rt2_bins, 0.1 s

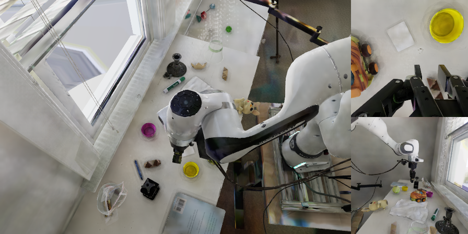R 541 123 105, 4 0 -100, 10 99 0, 30. Camera 533 399 915, 3 -45 -89, -100 -7 0

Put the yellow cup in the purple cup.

0 120 136 123 128 129 130 49
